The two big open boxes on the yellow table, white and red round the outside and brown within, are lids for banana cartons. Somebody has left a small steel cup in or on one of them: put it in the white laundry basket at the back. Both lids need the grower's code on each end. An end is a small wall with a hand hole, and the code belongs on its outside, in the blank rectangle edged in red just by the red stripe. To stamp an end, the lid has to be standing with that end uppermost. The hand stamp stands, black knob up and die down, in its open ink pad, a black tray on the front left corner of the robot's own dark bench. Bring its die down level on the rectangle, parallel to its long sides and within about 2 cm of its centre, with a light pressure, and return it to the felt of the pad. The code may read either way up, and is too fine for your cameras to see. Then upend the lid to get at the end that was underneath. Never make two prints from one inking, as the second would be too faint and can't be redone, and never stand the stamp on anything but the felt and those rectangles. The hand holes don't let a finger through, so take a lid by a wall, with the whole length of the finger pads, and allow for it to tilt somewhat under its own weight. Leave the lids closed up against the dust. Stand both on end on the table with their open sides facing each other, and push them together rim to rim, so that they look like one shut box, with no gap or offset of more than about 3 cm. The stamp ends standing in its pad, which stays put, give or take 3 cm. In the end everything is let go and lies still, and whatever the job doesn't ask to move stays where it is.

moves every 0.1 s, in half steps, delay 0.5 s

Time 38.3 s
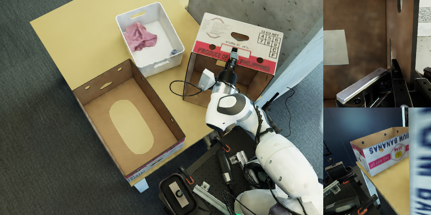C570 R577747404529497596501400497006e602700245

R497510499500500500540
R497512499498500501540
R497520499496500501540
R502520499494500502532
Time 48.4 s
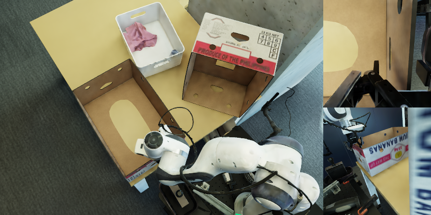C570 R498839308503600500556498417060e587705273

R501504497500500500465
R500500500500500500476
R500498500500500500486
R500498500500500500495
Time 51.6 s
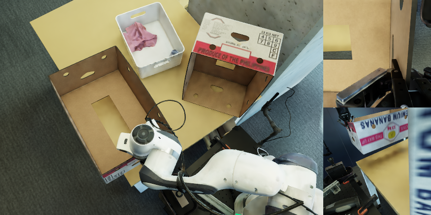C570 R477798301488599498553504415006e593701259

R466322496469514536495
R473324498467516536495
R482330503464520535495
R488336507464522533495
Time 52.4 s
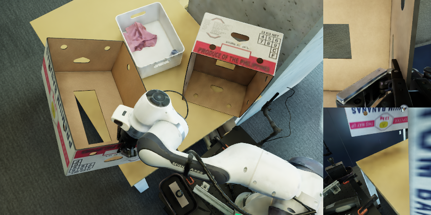C570 R462757299456586475536491407006e596700256

R516390545460528524495
R517398549460528524495
R519406548460526524495
R521412548460526524495
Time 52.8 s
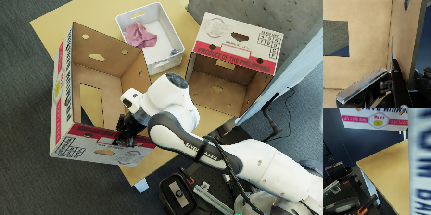C570 R461739303440573467522476406006e598700255

R522420541460526524495
R523428536457526523495
R522434528457526523495
R520438524457526521495
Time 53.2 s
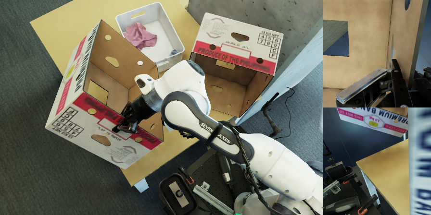C570 R462727311427558465509456410006e600700255

R518444519457526521495
R515448518457528521495
R515456516454528520495
R516462513454528520495
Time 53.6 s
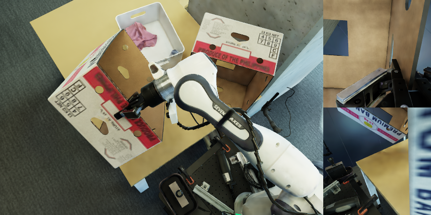C570 R464719320416542465500437423006e602699255

R518472514452526521495
R518478514452526521495
R519492522452528519495
R519500527452528519495
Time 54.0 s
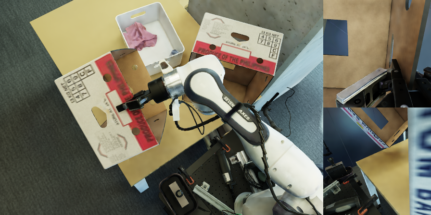C570 R466715325409528469496419441006e603699253

R521518533452528519495
R521530537452528519495
R519546531460524518495
R516554524469520514495
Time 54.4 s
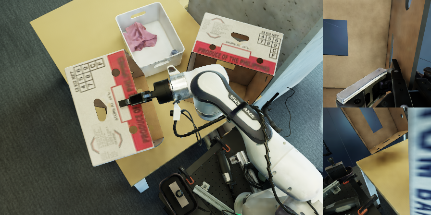C570 R467716329404514477495407464006e605699251

R511548511482512514495
R503540503494506511495
R498522501501502513495
R494506500502500512495
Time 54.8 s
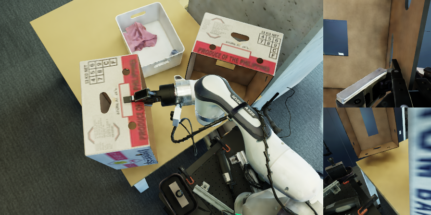C570 R470725336401505490496401489006e605699249

R492484501503498514495
R491468499503498514495
R490458497504498516495
R490454497504498516495
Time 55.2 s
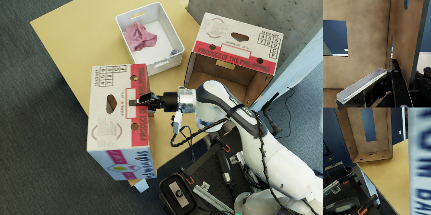C570 R473738338400504497496400501006e605699250

R490454497503498514495
R490454497503498514495
R492458497504496511495
R495464498504496509495
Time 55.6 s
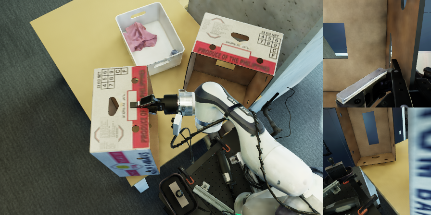C570 R473744339400505498495400502006e604699251

R497476499502498506495
R498490501
hold
hold
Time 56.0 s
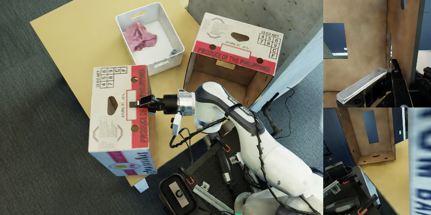C570 R472742338400502498498400501006e605699251

hold
hold
hold
hold
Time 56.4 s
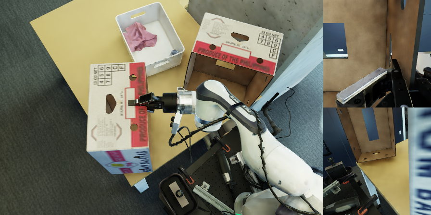C570 R472738338400498497502400500006e605699251

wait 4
R500516496502502499495
R500528494502506499495
R501542491503508501495
R501552491502508499495
R500550496504506499495
R499544498503506497495
R500532500
R500522500
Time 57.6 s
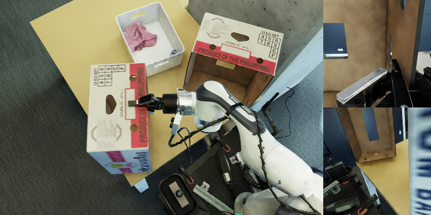C570 R472739338400498497502400500006e605699251

R500514500
R500508500
R499506498
R499504498
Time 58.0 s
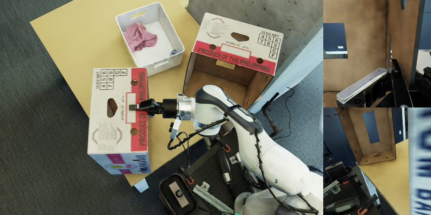C570 R472746337400497500503400499006e604699252

R499504498501502497540
R500504500499502498540
R500506500501502497540
R502512499500500496540
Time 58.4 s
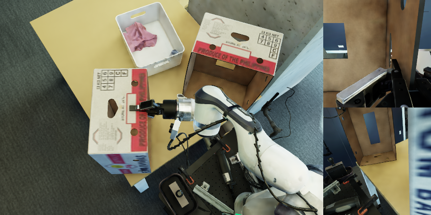C570 R472748337400497500503400499006e604699253

R502514499500500496532
R503514501500500496522
R503514501500500496513
R502512499
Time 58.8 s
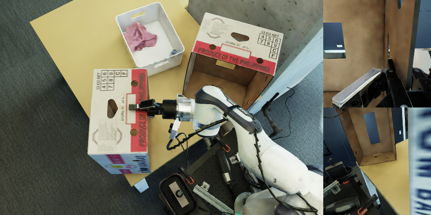C570 R471747337400496501504400498023e604699252

R502512499
R502510499
R502506499
R502504499
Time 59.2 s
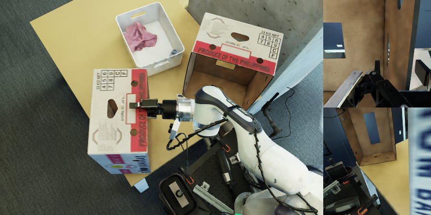C570 R471747337400497501503400498058e604699252

hold
hold
hold
hold
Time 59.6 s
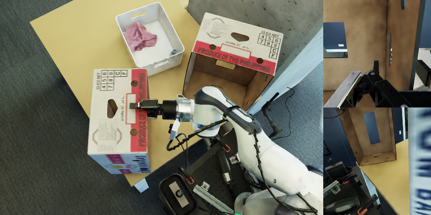C570 R471748337400498501502400498060e604699252

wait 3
R517498500
R534498500
R567496502
R595490497
R635488493500496504510
R659488485501496504510
R668504463515488501506
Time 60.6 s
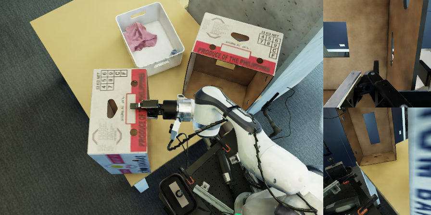C570 R472749337400499501501400498060e604699252

R665518440529482497500
R635534417543472496500
R606546407554466496500
R574554405559462498500
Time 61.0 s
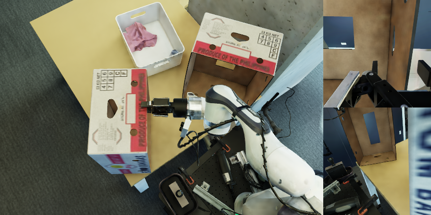C570 R485750340400500501500400496067e607699248

R556558405562460499500
R542558411563458501500
R538558415563456501500
R533558420562456504500
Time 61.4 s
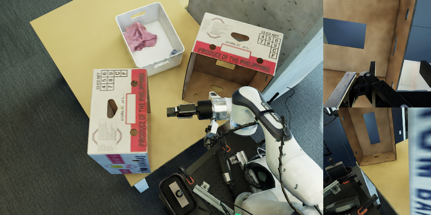C570 R508756334401505491497402480070e612700240

R531560426560454507500
R530564428560452507500
R527566432559450509500
R523568433557450510500
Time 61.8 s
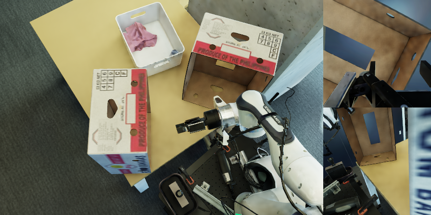C570 R516767320405514473501413451070e613700238

R521570432556448511500
R519572433556446511500
R518574435556446511500
R515578440556444511500
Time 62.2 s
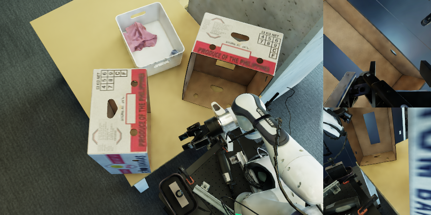C570 R522778309413527458514432428070e613700239

R514584443556446511500
R512590444556444511500
R512594442555444509500
R507596440549446509500
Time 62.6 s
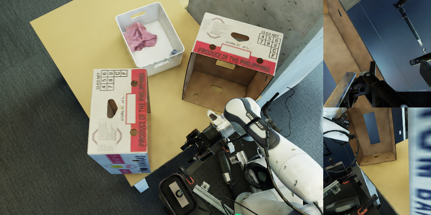C570 R526790299426539446536455419070e612700240

R500596440544450509500
R495588444535458508500
R493582449527466509500
R491564461520476507500
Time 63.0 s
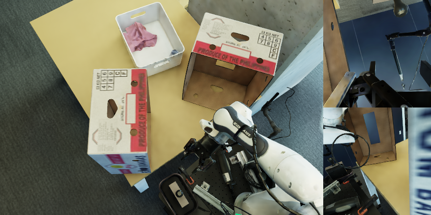C570 R530803289441552439560477423070e611700241

R486550469514484508500
R483528483507492508500
R480512493505498507500
R480502499503500507500
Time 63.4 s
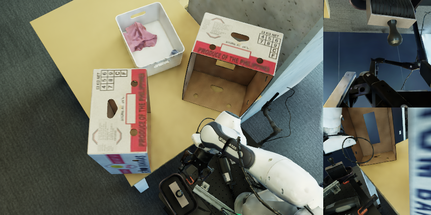C570 R531817280455564438577493437070e610700241

R481500501503502507500
R480498499503502507500
R480498499503502507500
R485498499502500506500
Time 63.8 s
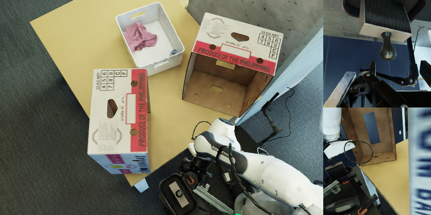C570 R532824275461568438583496444070e609700242

R491500499
R496500500
hold
hold
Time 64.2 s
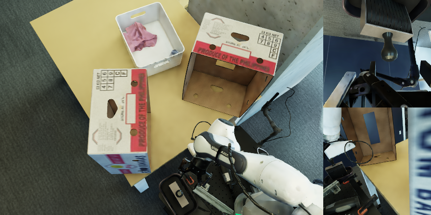C570 R531824275460568438583498444070e609700243

hold
hold
R495508493
R490516485
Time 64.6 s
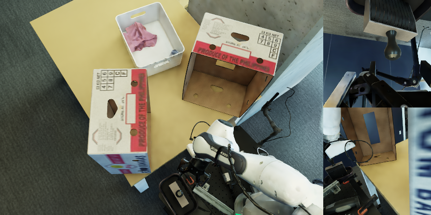C570 R529824275459568439583500444070e609700243

R481532469
R474544456
R472552449
R471556447
R474548456
R478538466
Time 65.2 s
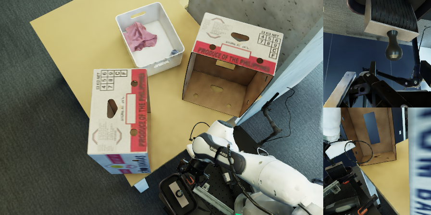C570 R528825274458567439583500444070e609700244

R482528477
R485518484
R488510492
R490502495
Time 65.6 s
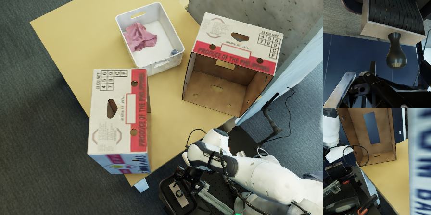C570 R524833267458567439583500444070e606699247

R489498498
R489496498
R489496498
R489496498
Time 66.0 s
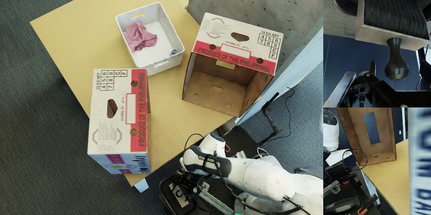C570 R523837263459567439583500444070e603699251

R491496499500500500460
R494498500500500500460
R496500501498502501460
R499500503498502501460
R501500502498502501460
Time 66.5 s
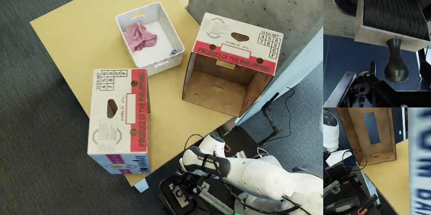C570 R522838263459567439583500444070e602699251

R501500502500500500466
R501500502500500500467
R501500502500500500467
R501500502500500500467
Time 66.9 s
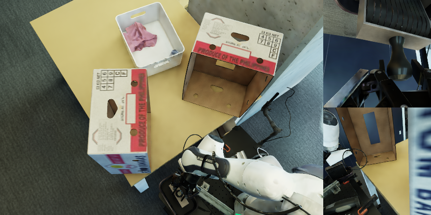C570 R521837262458567439583500444040e602699251

hold
hold
hold
hold
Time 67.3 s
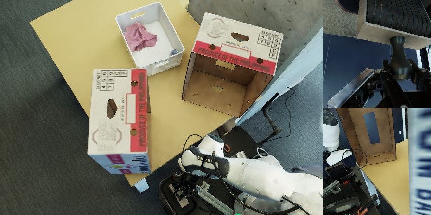C570 R521837263458567439583500444033e602699251

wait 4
R501484502
R501470502
R501438502
R500406500
R501360514499506498490
R503330531500516496490
R507316557502528493490
R513314572503536492490
R519322583503542490490
R521330588501544491490
R525338591498548490490
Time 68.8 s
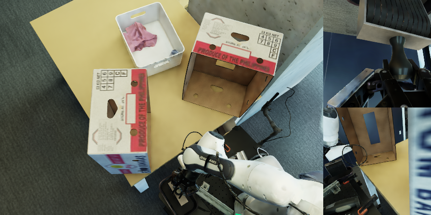C570 R519828265457567439582500442033e606700245

R526342595496550491490
R529344596496552491490
R531346595496552491490
R535346596496554491490
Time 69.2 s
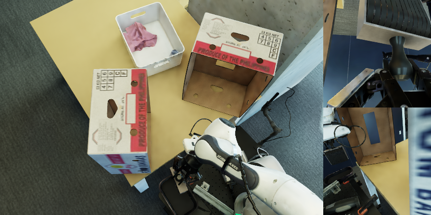C570 R519805279449569449570499428033e617703229

R537348595496554491490
R541348594496554491490
R543348593496556491490
R546348591497558493490e491504488
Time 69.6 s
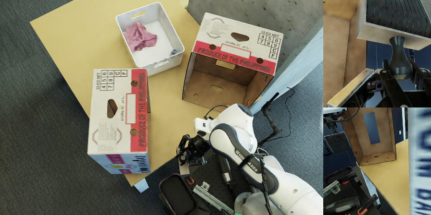C570 R521784297440572465548498413033e619707219

R549348593497558493490e490502495
R551348594498560494490
R551350598500562496490
R552352602501564497490
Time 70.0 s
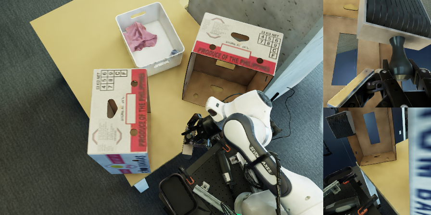C570 R525764315435574484522498402033e617708216

R552354606503566497490
R554356610504568499490
R552358613504568499490
R558360615504570500490
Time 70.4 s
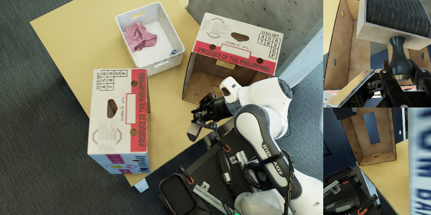C570 R532744330435576503493498400033e614708215

R561360618504570500490
R565364623508572503490e472476565
R568368626508572503490e474476572
R575380632511574506490
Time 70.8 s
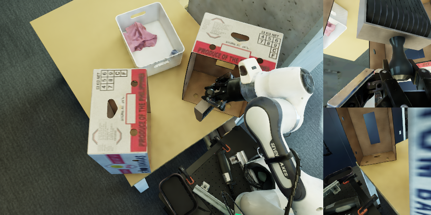C570 R541724346440576526461500408033e608708217

R579390637512574508490
R586414645513574510490
R590432649513574510490
R583470637511566511490
